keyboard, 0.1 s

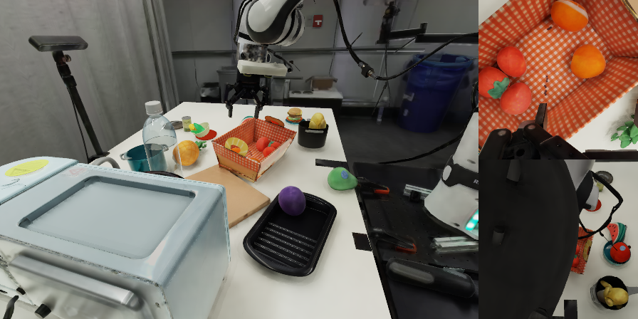R 7 267 739, -13 99 -9, -95 -15 -29, 86. Camera 434, -1 50 87, 100 3 0

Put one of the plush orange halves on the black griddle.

> a3 f12 s5 q1
